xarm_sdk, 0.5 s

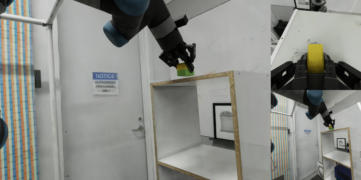R 660 -76 341, 70 11 -71, 16 -99 0, 30. Camera 151 -467 252, 59 81 4, 81 -58 -7
arm.set_servo_cartesian([660.2, -75.9, 340.5, 179.9, -45.1, 9.4])
arm.set_gripper_position(297)

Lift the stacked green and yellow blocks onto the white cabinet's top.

arm.set_servo_cartesian([661.2, -76.6, 332.2, 180.1, -45.0, 9.4])
arm.set_gripper_position(0)
